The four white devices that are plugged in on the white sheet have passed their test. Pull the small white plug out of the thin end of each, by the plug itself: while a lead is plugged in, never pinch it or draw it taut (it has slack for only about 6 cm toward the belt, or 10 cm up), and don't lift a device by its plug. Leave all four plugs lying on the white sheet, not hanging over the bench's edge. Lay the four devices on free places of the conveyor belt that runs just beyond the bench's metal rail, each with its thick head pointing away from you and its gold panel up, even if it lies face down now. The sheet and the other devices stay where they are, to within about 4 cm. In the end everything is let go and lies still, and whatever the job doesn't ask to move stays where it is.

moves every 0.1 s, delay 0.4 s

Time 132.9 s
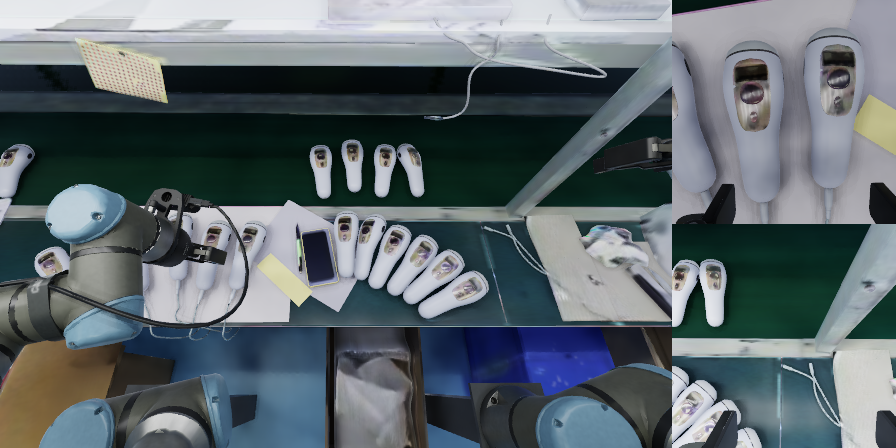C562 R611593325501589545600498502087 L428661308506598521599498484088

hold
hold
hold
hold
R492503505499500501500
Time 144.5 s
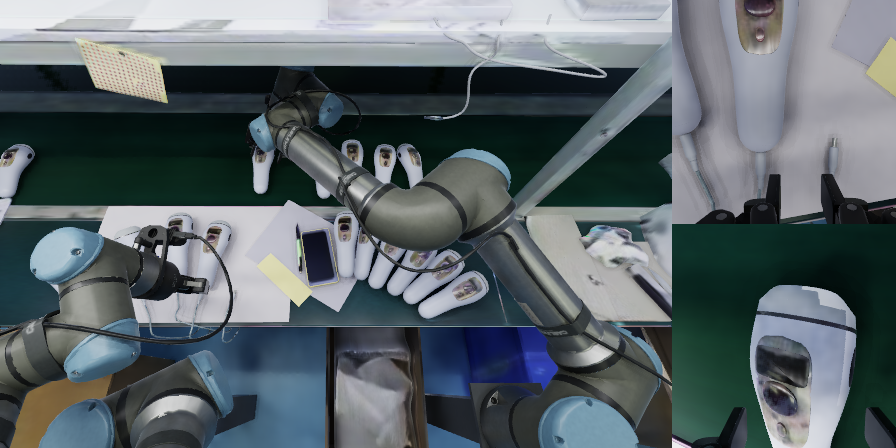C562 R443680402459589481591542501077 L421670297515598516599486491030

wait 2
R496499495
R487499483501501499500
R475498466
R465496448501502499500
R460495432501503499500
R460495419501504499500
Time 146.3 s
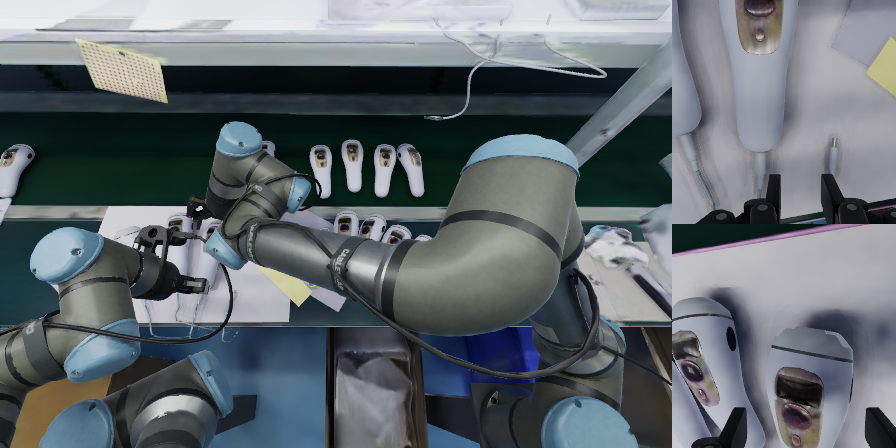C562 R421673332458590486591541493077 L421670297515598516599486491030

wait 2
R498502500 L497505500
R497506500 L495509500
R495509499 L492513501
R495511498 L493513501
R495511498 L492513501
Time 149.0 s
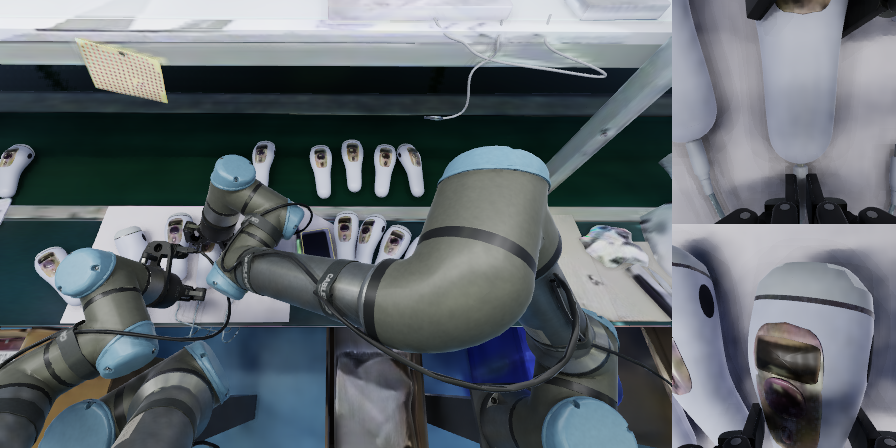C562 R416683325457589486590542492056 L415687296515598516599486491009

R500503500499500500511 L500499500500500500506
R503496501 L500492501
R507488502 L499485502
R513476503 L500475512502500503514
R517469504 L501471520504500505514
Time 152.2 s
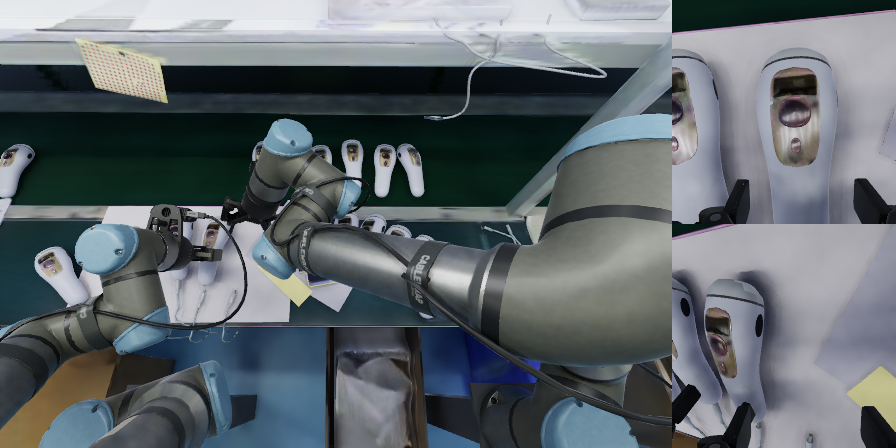C562 R445665328457589486590542492072 L416676322504592540600500492071

L500513508
L500512506501500500495
L500510505501500500495
L501505502501500500460
L501502500500500500460
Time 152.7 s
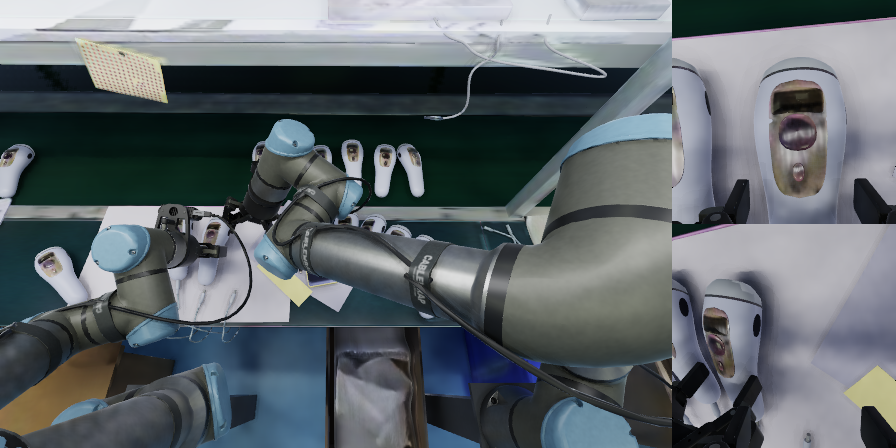C562 R445665328457589486590542492072 L417681326503591541600500492071

L500499499500500500460
L500499498500500500460
R500493500 L500492499500500500460
R500486500 L500486500500500500460
R504477500 L496477508
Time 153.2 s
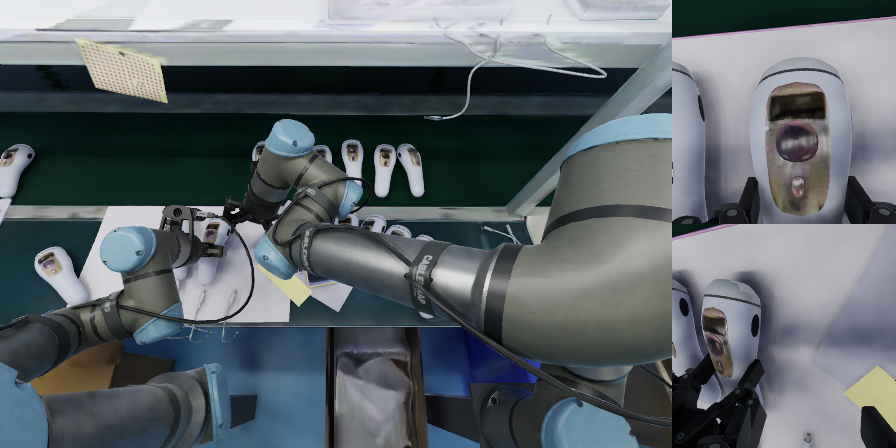C562 R445665328457589486590542492072 L417684328503591542600500492058

R507472501 L493473514
R510469501 L490469519
R509468501 L490470518
R508473500 L492474516
R506477500 L493478513
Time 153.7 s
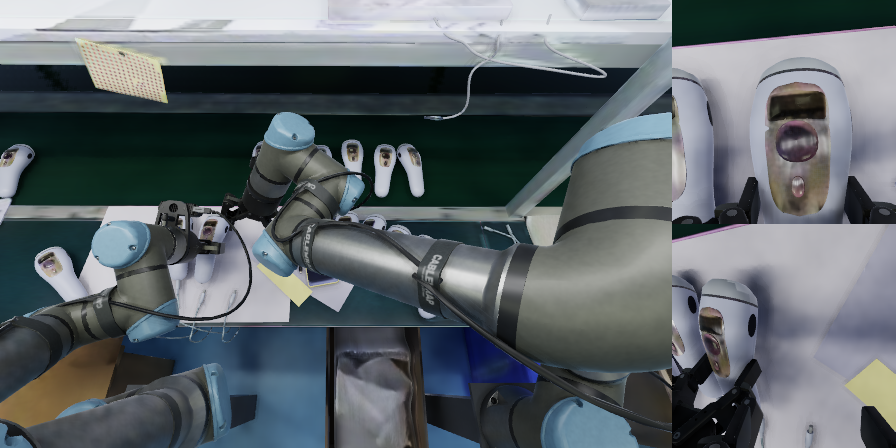C562 R446660328457589486590542492072 L416679329503591542600500492058

R504488500 L497488507
R501493500 L498494503
hold
hold
L496499507
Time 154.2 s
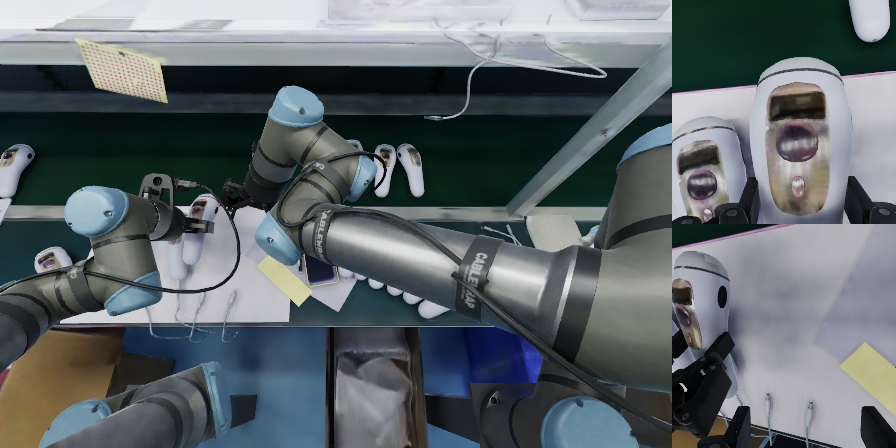C562 R450648328457589486590542492072 L412667336503591542600500492058

L486496527500499502490
L470494555500498503490
L457497579500497505490
L447506594500496506490
L443517601500496506490
L444528598501495506490
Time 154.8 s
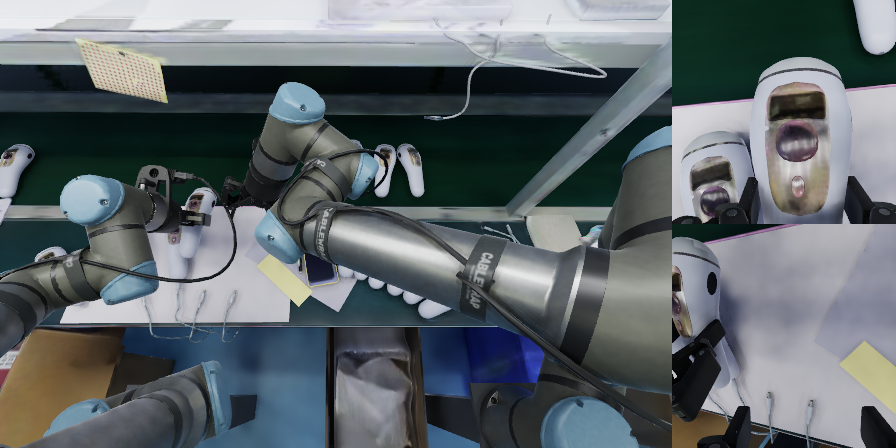C562 R450647328457589486590542492072 L409666342502591542600501493058

L450534587501496505490
L461534567500496505490
L475524542500498503490
L489512518
L497503504
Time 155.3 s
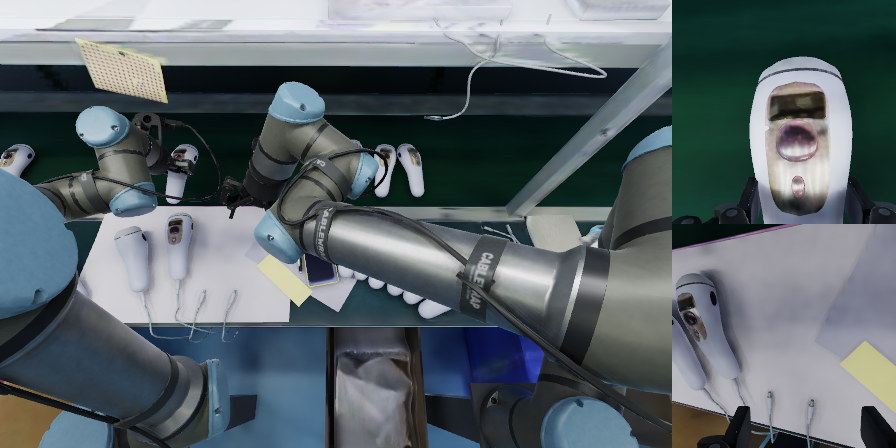C562 R450647328457589486590542492072 L387670381493590542600509498058

hold
hold
hold
hold
L500505500
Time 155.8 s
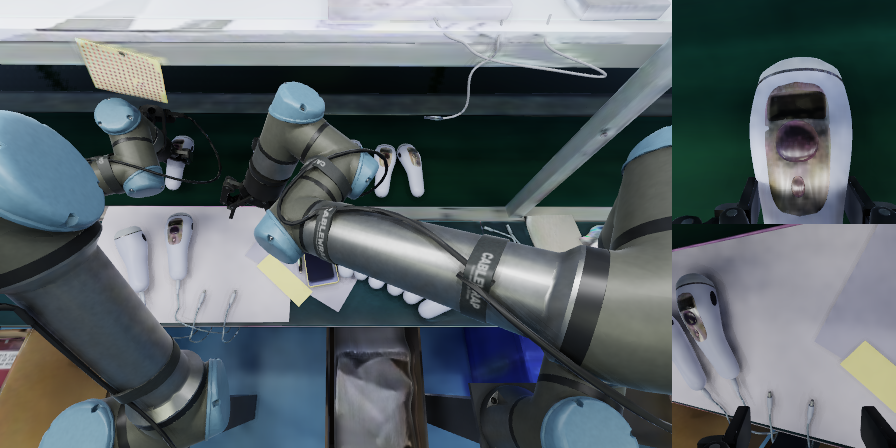C562 R450647328457589486590542492072 L376679399487590542599513501058

L500509500
L500513500
L500512500
L500511500
L500508500
L500505500500500500516
L500503500500500500516
L500503500499500500516
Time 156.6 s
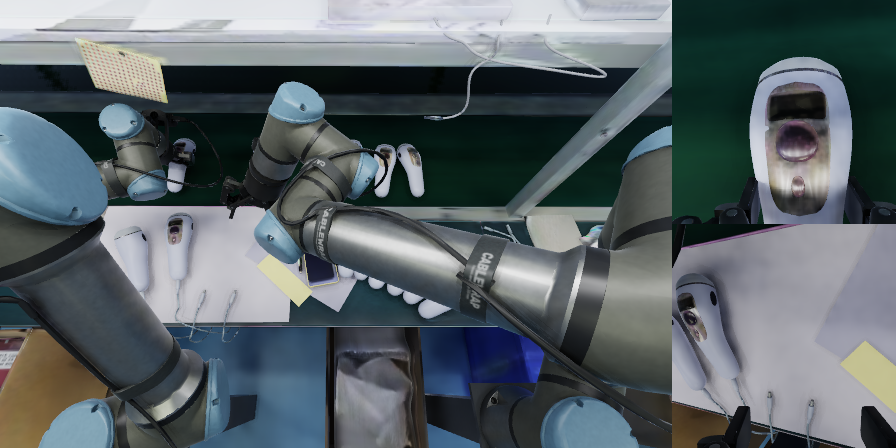C562 R450647328457589486590542492072 L376683399487590542599513502058

L500503500499500500511
L502492495
L503480490
L505469483
L506466479
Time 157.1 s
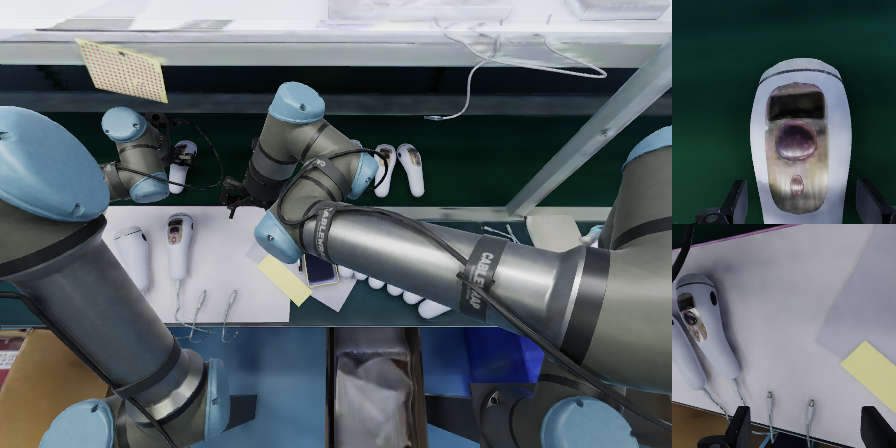C562 R450647328457589486590542492072 L376685399487590542599513502074

L504478485
L501490493
hold
hold
hold
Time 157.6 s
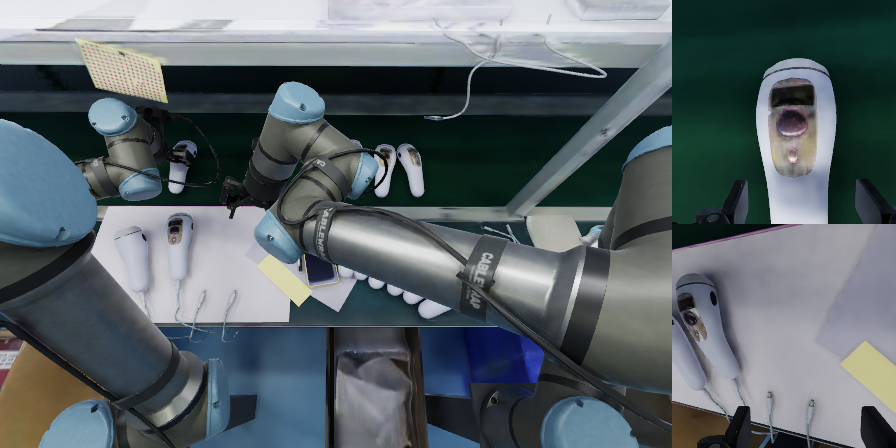C562 R450647328457589486590542492072 L378676394487590542599513501073

hold
L500498495
L500493483499499499500
L501486464497498498500
L503480444495496497500
L505478427494496497500
L509479415494495497500
L514485406493495496500
L520492401493494496500
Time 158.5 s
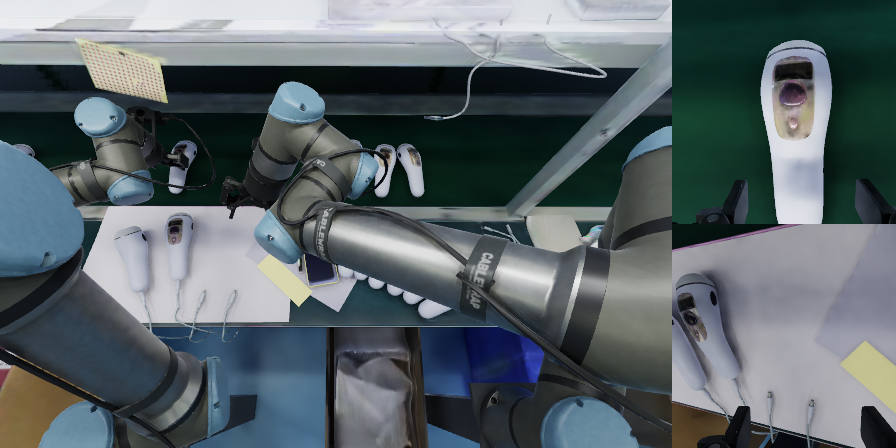C562 R450647328457589486590542492072 L378672387488591540599512502073

L524501400493494495500
L527509405493494495500
L528516413493494495500
L528520424494495496500
L525521437495496497500
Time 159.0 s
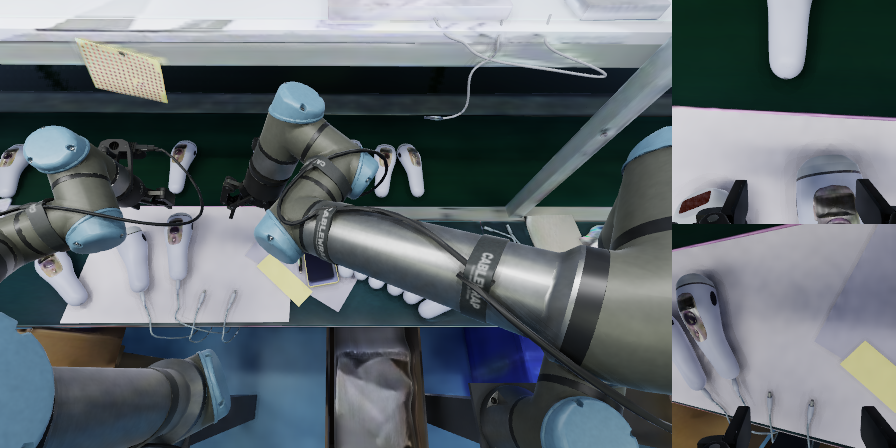C562 R450647328457589486590542492072 L383664348491595529599507509073

L520519454496497497500
L512513472498498498500
L505506488
L501502497
hold
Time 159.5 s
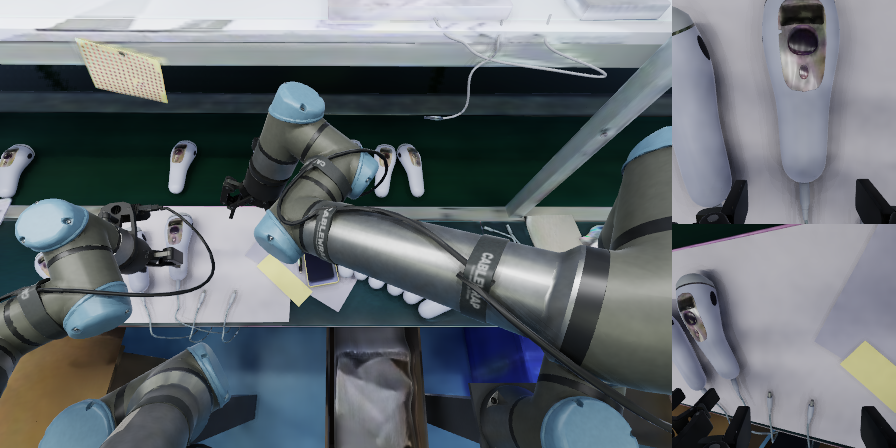C562 R450647328457589486590542492072 L397672308496598518598501517073

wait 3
R495501502
R482504505500498499500
R463509510500495499500
R446516513500492499500
R434522514500491500500
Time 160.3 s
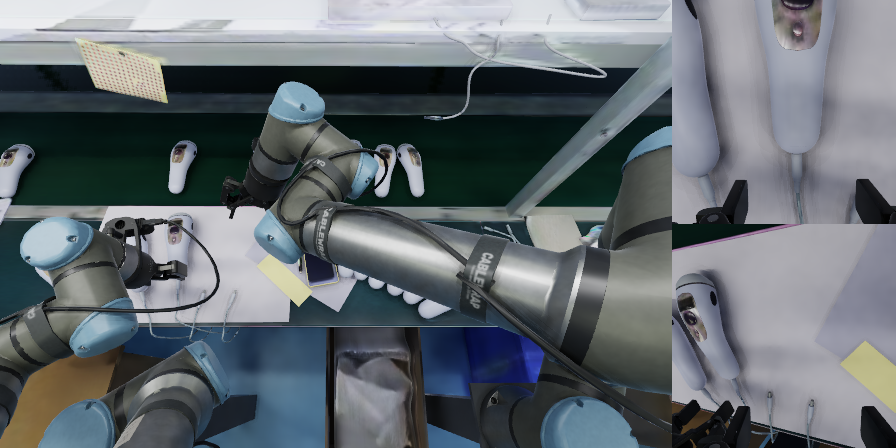C562 R450647329457589486590542492072 L399674303497598517598500519073

R428529512500490500500
R428536509500489500500
R432540506500489499500
R440541503500490499500
R451539500499492500500
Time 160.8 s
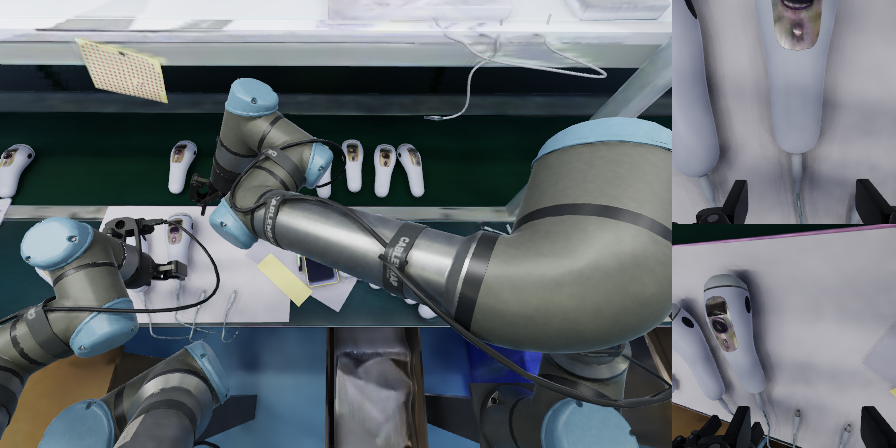C562 R432651333458589483591542500072 L399674303497598517598500519073

R464532498499493500500
R478523498499496500500
R491513499
R499506499
R500503500
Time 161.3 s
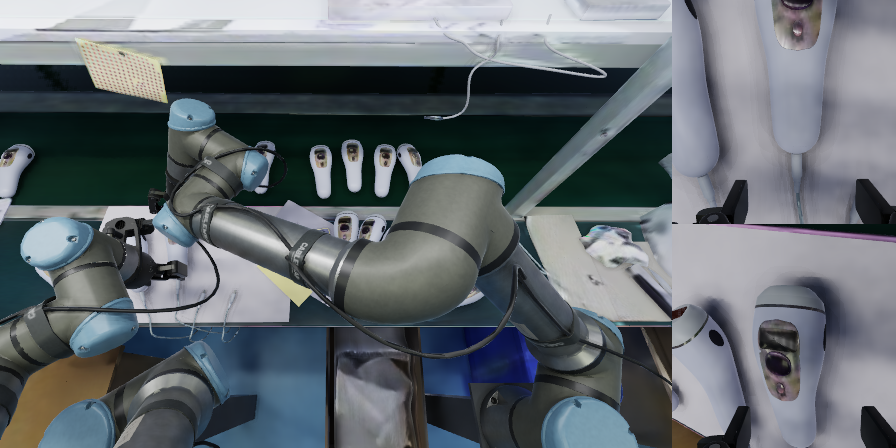C562 R401668335462589476589542515072 L399674303497598517598500519073

R500503500
R500502500
R500503500
R500503500
R500502500
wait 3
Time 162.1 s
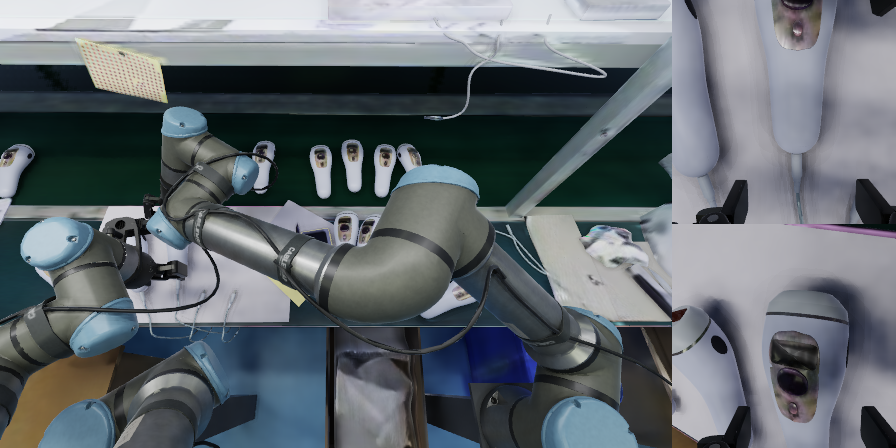C562 R397672335462589475589542517072 L399674303497598517598500519073

R498504499 L500504500500500500488
R497508498 L500508500500500500488
R495511497 L500512500500500500474
R494511497 L500513500500500500485
R495512497500499500504 L500513499500500500475
R494511497 L500513499500499500488
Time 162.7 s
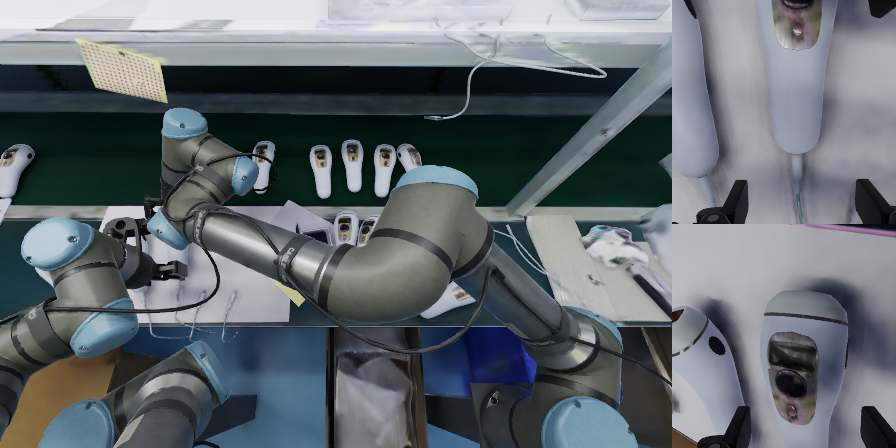C562 R397673335463589475589542517072 L399675303497598517598500519068

R495511497 L500513500500499500481
R494511497 L500513500499500500491
R495511497 L500513500499500500487
R495511497 L499513500500500500495
R496509497501500500494 L499512500500500500493
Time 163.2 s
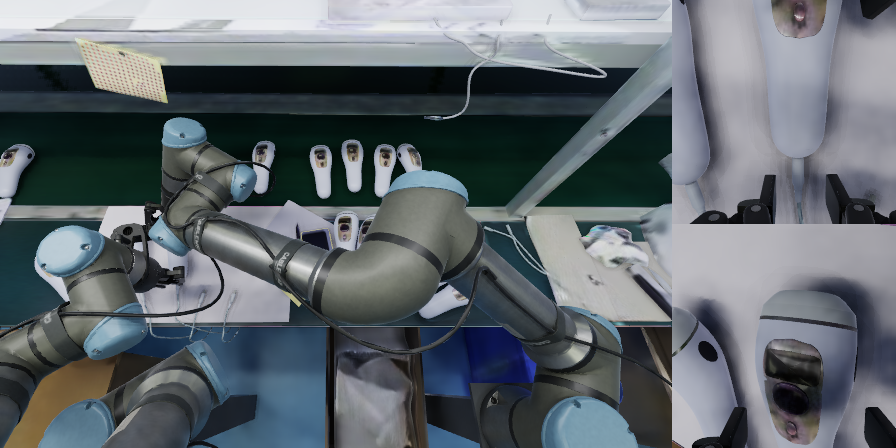C562 R395677334463589474589542517076 L399680303497598518598500519037

R496508498501500500494 L500511500
R498504498501500500460 L500506500500500500477
R500503499500500500460 L500503500500500500480
R500499500500500500460 L500500500500500500480
R500498500500500500460 L500500500500500500491
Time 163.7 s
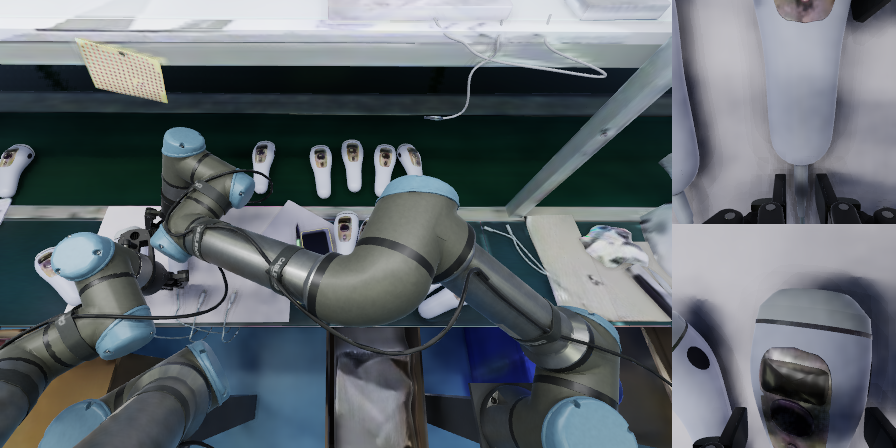C562 R393682332463589475589542518073 L399686303497599517598500519022

R500498502500500500460 L500500497500500500491
R499499503500500500460 L501500494500500500491
R499499505 L501500492
R500499507 L502500491
R499499504500500500516 L501500495500500500515
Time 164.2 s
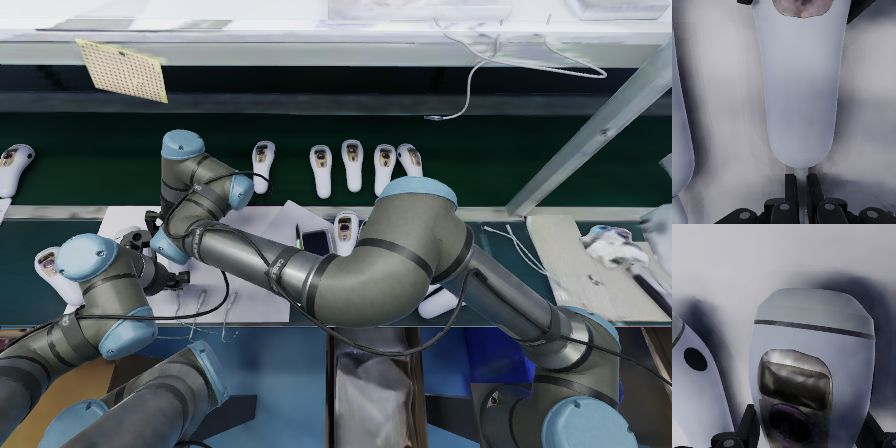C562 R392683332463589475589542518062 L399688303497599517598500519009

R499500502500500500516 L501500498500500500515
R499501500500500500516 L500500500500500500515
R500501500500500500510 L500499500500500500507
R503494502 L500492501
R506486504 L500485501
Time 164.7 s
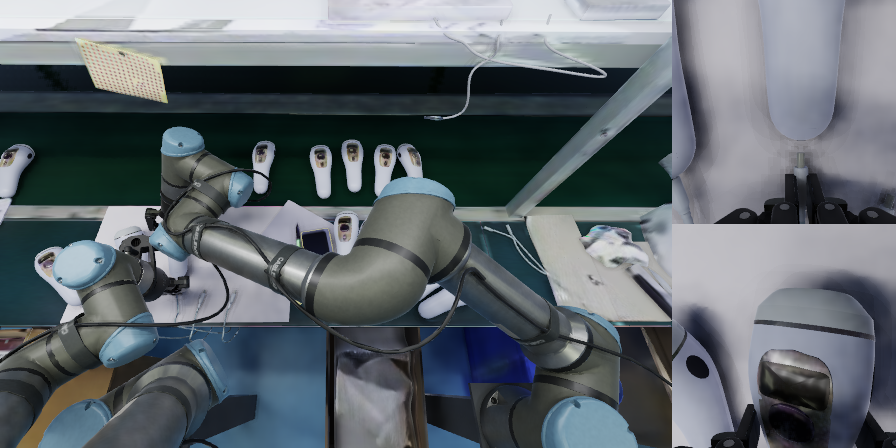C562 R392683334463589475589542518062 L399688300497598517598500519009

R512475506 L497475511502500500514
R515467507 L496471519504500501514
R522465505 L495468526505500501528
R526465502 L496468526505500501515
R525470500 L496472523504500501528
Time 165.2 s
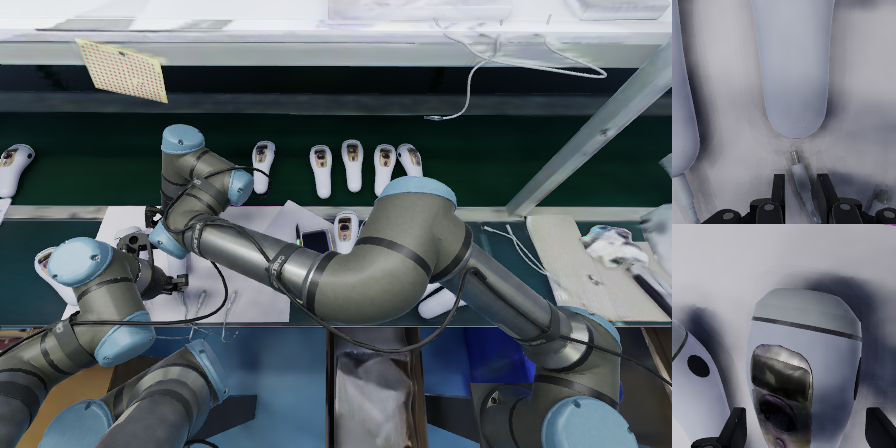C562 R393681334463590475589541517077 L399684301497599517598500519025

R521474500 L497476519504500501516
R512485501 L498487510503500500513
R506491501 L499494504
R500497501
R500498500
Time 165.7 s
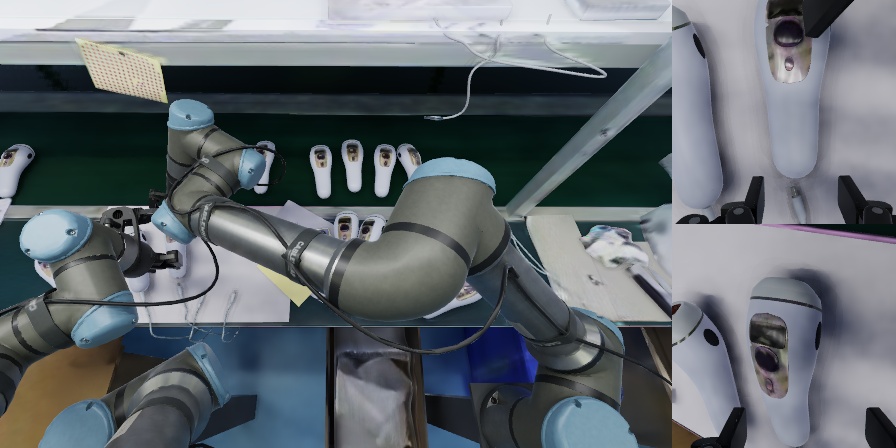C562 R403668336463589475589541517077 L397671311495597524598500519059

R500497500
hold
R500498500
hold
hold
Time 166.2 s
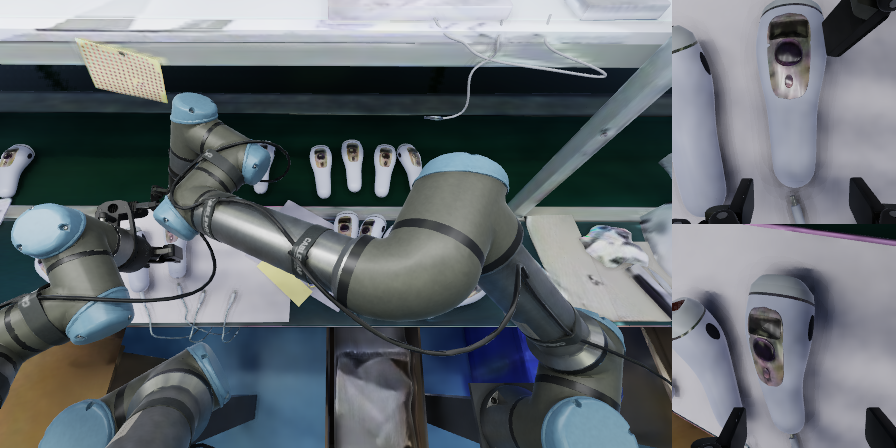C562 R405665336463589475589542517077 L397669313495597526598500519066

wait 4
R505500500501502502500 L499503505501500501500
R510500501503505504500 L498505509502500501500
R514500501504507505500 L496508513503500501500
R513500501504507505500 L496507512504500501500
R513500501503507505500 L496508513504500501500
R513500501503507505500 L497507512504500501500
R514499501503507505500 L497507513504500500504
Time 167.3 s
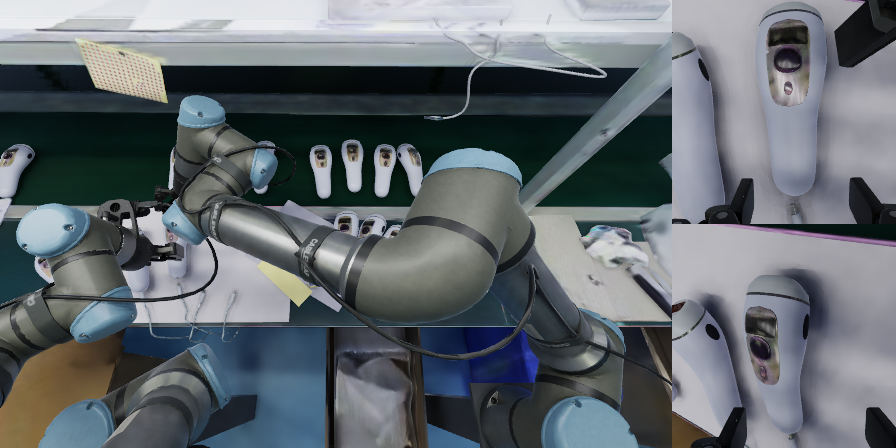C562 R407665336459589478588544515077 L396670315495596527598500519066

R514500501503507505500 L497507513504500500500
R513500501503508505500 L496507513504500500505
R513500501504508504500 L496508512503500501500
R513500501504507504500 L496507512504500501500
R513500500503506504500 L497508512504500501500
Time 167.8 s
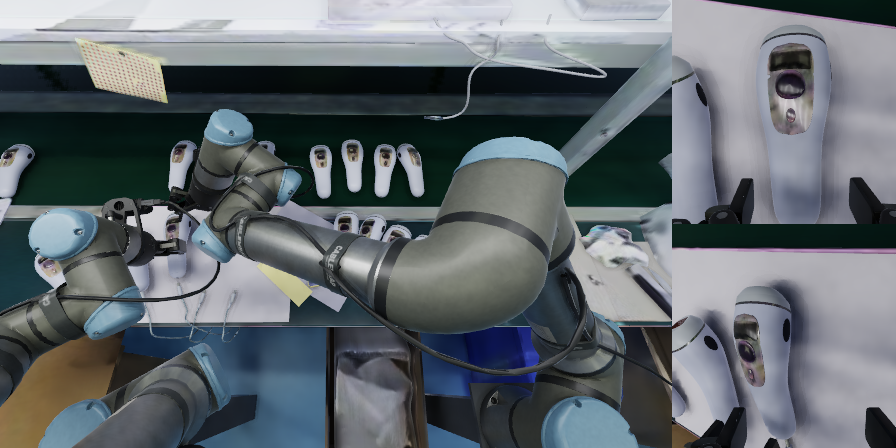C562 R413664336450586488586551508077 L395673321494594533598500519068

R508500500502504503500 L497508512503500501500
R504500500 L497510511502500500500
L497510510502500500500
L497511510
L498512508
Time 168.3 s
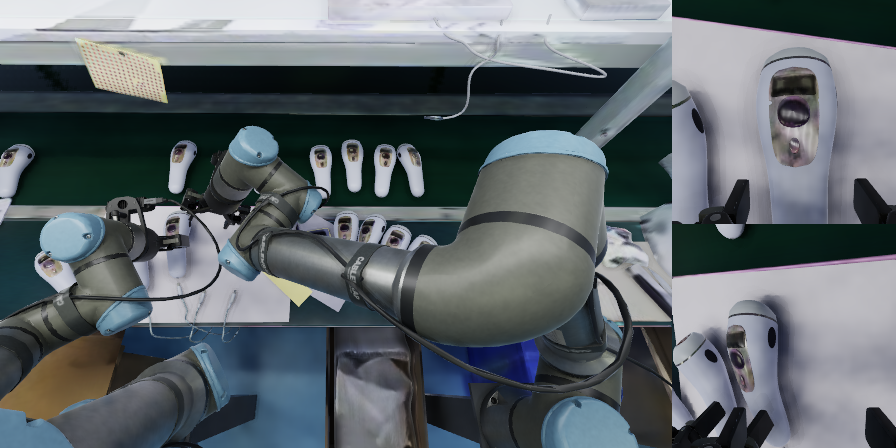C562 R419664337443582498582557502077 L393676326493592539598500519071

L498513507
L498511506501500501495
L498510506501500501495
L499506503500500500460
L499502500499500500460
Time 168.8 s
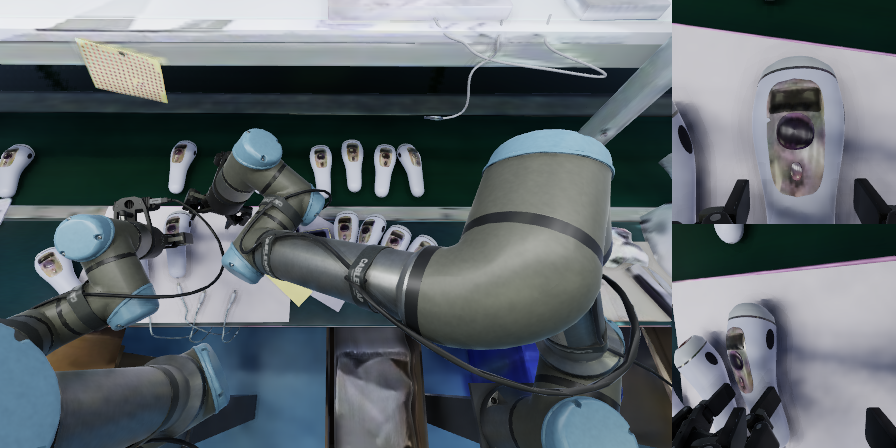C562 R420664337443582499582557502077 L392681331493591541598499519071

L499498499500500500460
L499498500500500501460
R500493500 L499492501500500500460
R501486500 L499485502500500500460
R506476500 L495475508
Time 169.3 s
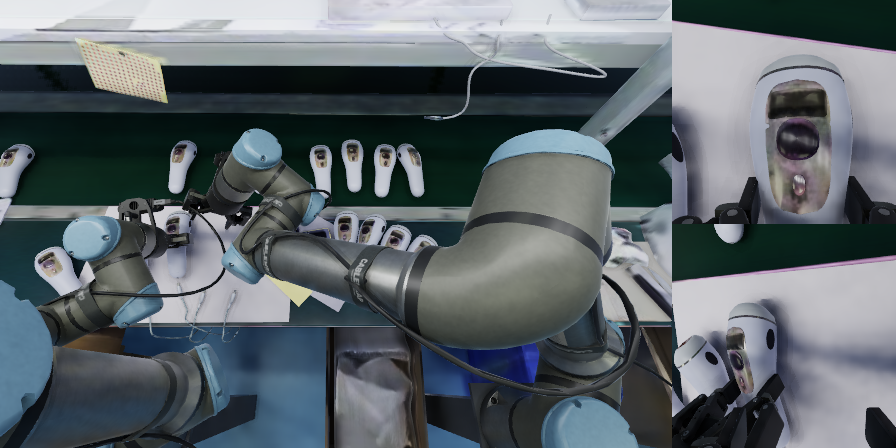C562 R420664337443582499582557502077 L392684332493591541598500519058

R511471501 L492472513
R513472501 L491473515
R512478501 L493478512
R507488500 L496487507
R504494501 L498493503
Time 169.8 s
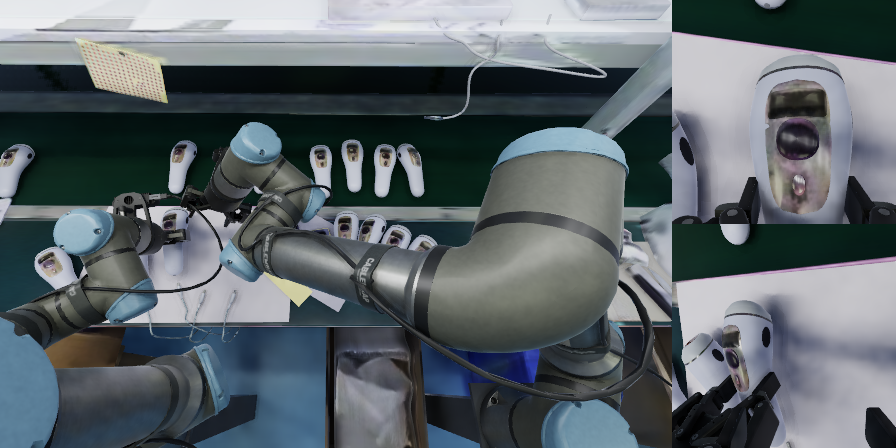C562 R421659337443582499582557501077 L391678333493591541598500519058

L499499500
hold
hold
hold
L495498508
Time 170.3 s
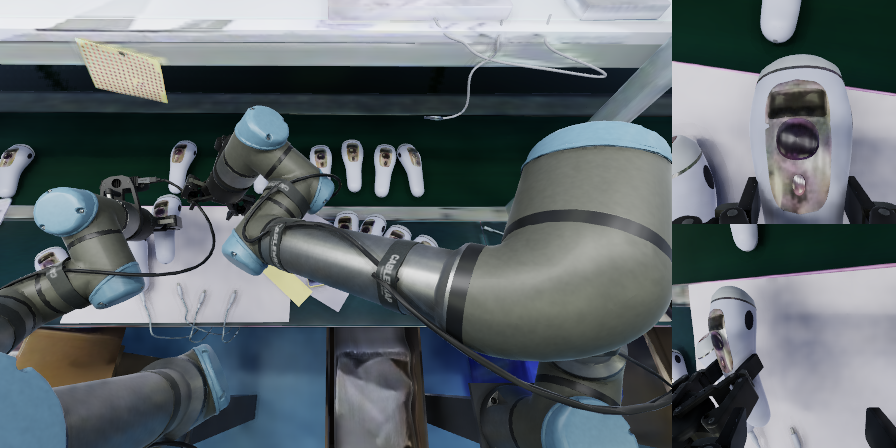C562 R424652337443582499582557501077 L389671337493591541598500519058

L484495527500502502490
L468492554500504504490
L455494577500506506490
L446500593500507506490
L444509599499508506490
L446519597499508506490
L454526585499507506490
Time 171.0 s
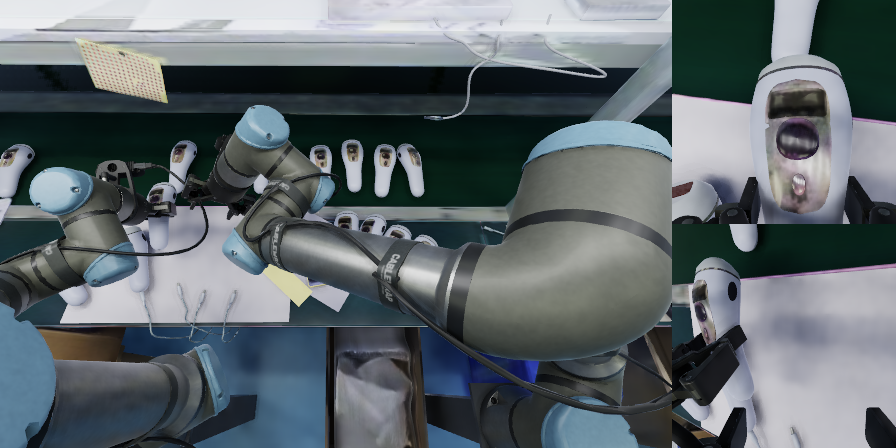C562 R425652337443582499582557502077 L382670349491591541599503515058

L464527567499506505490
L477519543500504503490
L490509519
L498502504
hold
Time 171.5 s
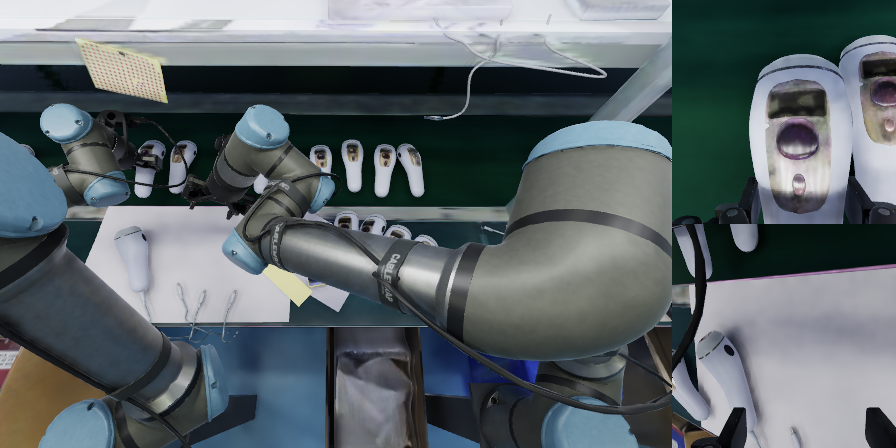C562 R425652337443582499582557502077 L360675388488590542599511505058

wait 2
L499504500
L499509500
L500513500
L501514499
L501511499
L501509499
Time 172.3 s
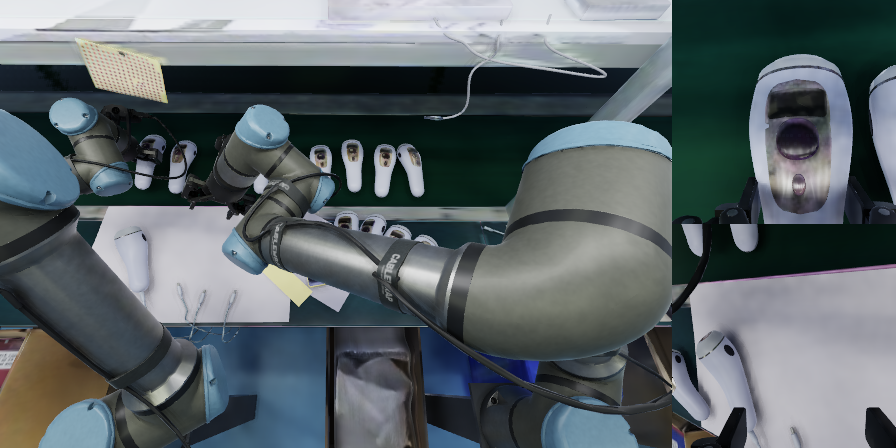C562 R425652337443582499582557502077 L354680399487590542599514501058

L500506500499500500516
L500504500499500500516
L500502501499500500516
L501502500500500500512
L502492495
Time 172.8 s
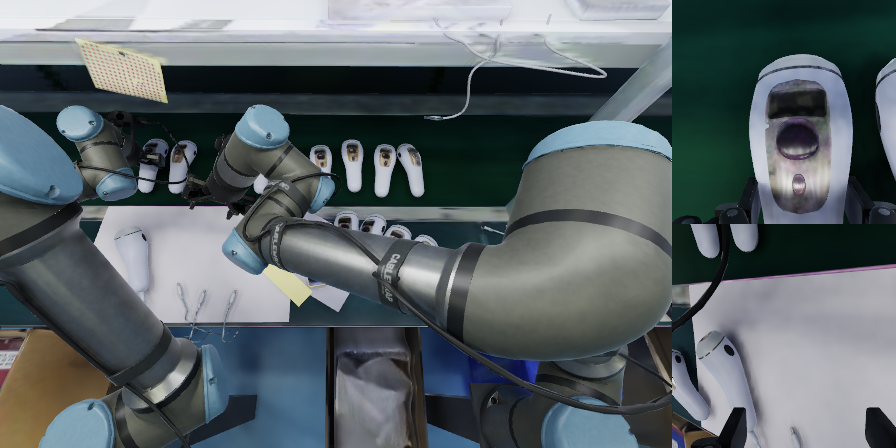C562 R425652337443582499582557502077 L354684399487590542599514501058

L504482490
L506470483
L506467479
L504478485
L502491493
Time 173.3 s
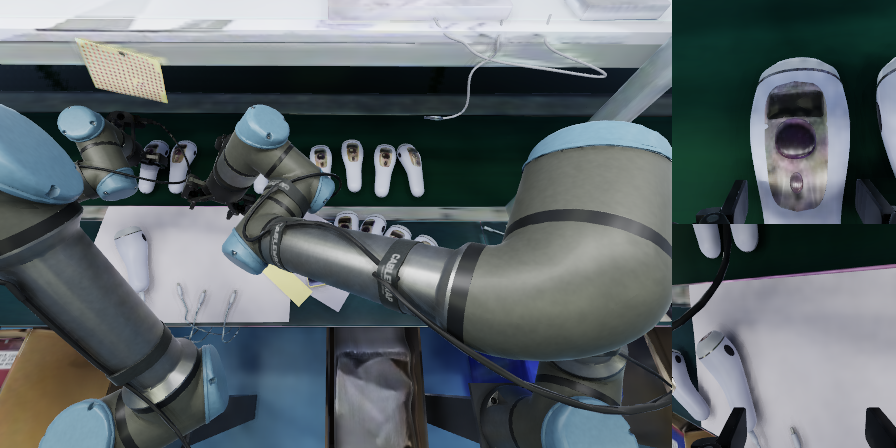C562 R425652337443582499582557502077 L354683398487590542599514501074

hold
hold
L499499494
L495493480498498499500
L491484459497496497500
